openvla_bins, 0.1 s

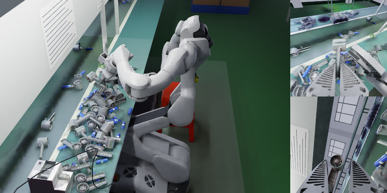R -278 -130 1999, -98 -7 -18, -19 63 76, 77. L -264 -87 1919, -46 40 79, 61 -51 61, 11. Base. Camera 1234, 0 -83 -56

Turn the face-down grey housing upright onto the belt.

124 131 126 132 130 127 165 125 124 126 129 126 129 0 128 128 128
